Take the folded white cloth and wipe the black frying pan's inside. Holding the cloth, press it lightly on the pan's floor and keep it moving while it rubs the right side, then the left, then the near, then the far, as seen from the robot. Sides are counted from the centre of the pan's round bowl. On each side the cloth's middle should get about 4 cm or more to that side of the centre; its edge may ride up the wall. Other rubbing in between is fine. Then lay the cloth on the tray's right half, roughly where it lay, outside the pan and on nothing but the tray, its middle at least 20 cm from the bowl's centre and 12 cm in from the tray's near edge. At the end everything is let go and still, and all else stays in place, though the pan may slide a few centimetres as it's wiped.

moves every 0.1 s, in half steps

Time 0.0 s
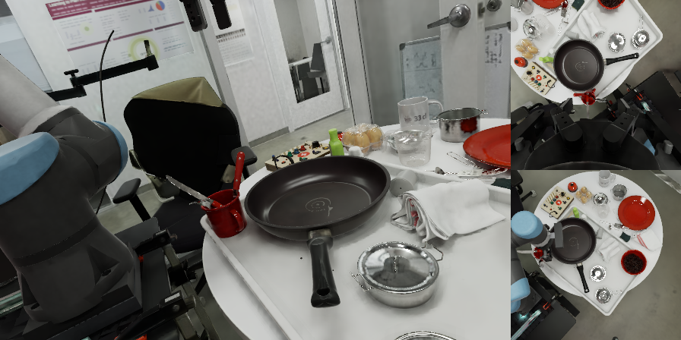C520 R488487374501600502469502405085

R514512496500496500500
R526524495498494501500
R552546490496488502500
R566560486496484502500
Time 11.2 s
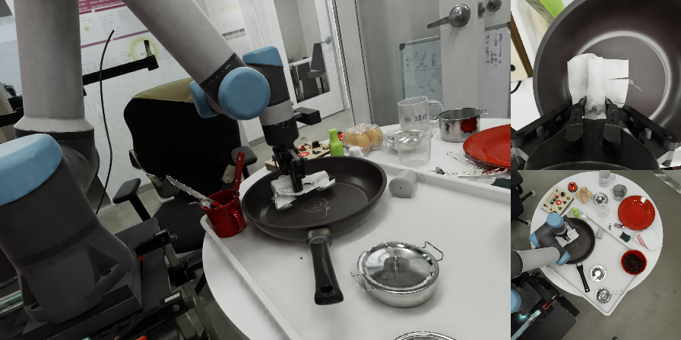C520 R502575407501600501528501404028

R453502458
R463502446
R472504442
R483504437
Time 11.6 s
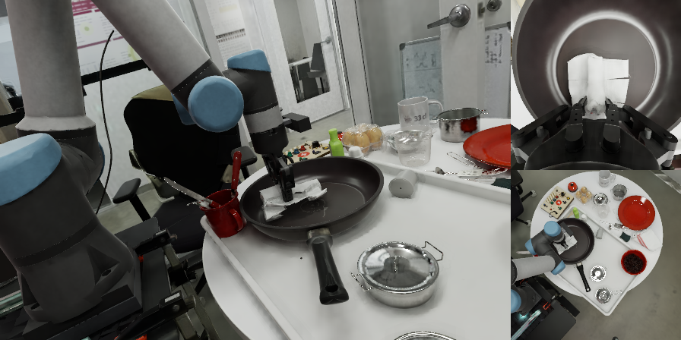C520 R496575398501600501528501404028

R491504436
R507502438
R520502441
R539502459
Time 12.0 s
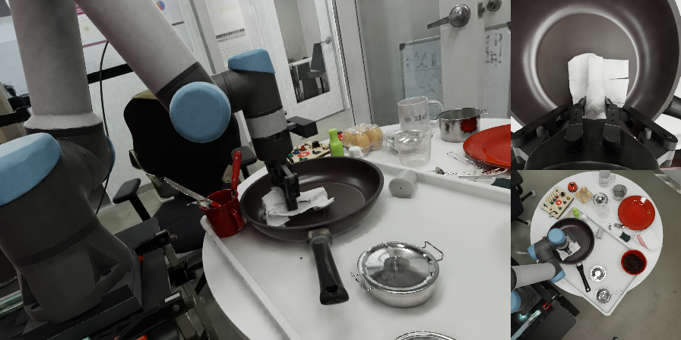C520 R498575387500600501528501404028

R550502474
R551502506
R545502528
R532504552
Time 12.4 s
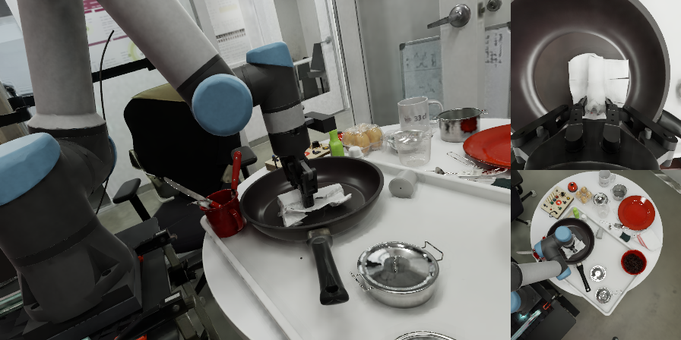C520 R507575388501600501528501404028

R522504558
R514504562
R512504562
R521504561
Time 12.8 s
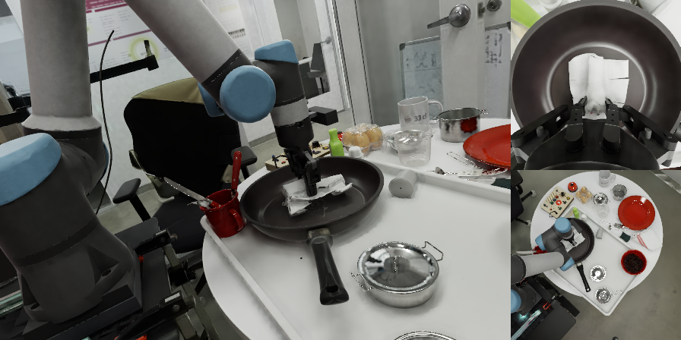C520 R510575399501600501528501404028

R526504558
R542504536
R551504517
R552504484
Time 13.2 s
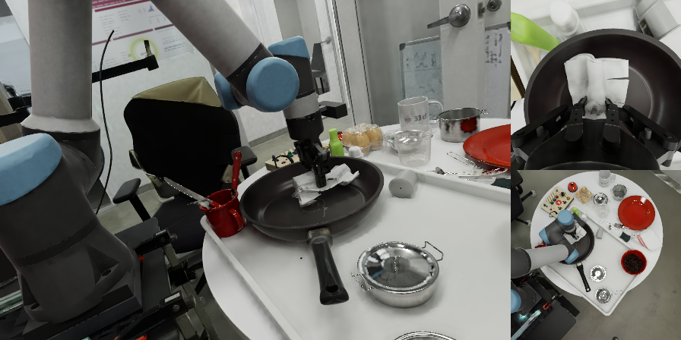C520 R518575405501600501528501404028

R544504465
R528506444
R515506441
R495504445
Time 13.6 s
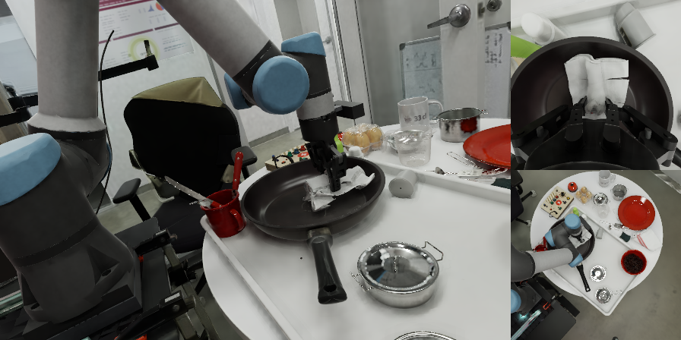C520 R522575396500600501528501404028

R485502456
R485502476
R493502490
hold
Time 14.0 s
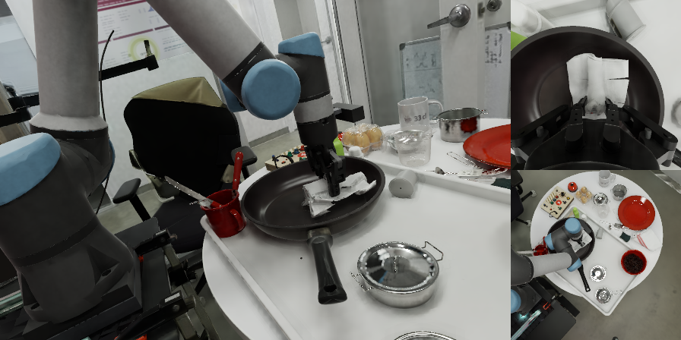C520 R521575392500600501528501404028

hold
hold
hold
R499484498
R499464498
